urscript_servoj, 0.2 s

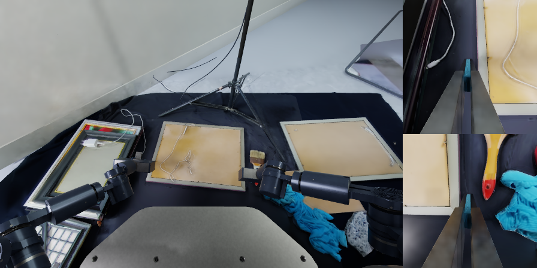R joints 136 -81 -6 57 42 -51 -105, 515 -246 51, 24 2 -97, -10 -99 -5, 0. L joints -102 -88 140 -54 24 38 -62, 615 280 56, 58 -5 -81, -11 -99 -1, 0. Torso joints 36. Base. Camera 152 -1 921, 59 -1 -81, 0 -100 1
servoj([2.3779, -1.4196, -0.1125, 0.9887, 0.7293, -0.8862, -1.8333]) # right
rq_move(255) # right
servoj([-1.7821, -1.5401, 2.4501, -0.9442, 0.4244, 0.6579, -1.0839]) # left
rq_move(255) # left
set_torso([0.036])
set_base([0.000, 0.000, 0.0000])

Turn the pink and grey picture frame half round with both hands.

servoj([2.3768, -1.4224, -0.1141, 0.9808, 0.7294, -0.8817, -1.8343]) # right
servoj([-1.7820, -1.5450, 2.4482, -0.9322, 0.4312, 0.6514, -1.0889]) # left
set_base([0.000, 0.000, 0.0001])
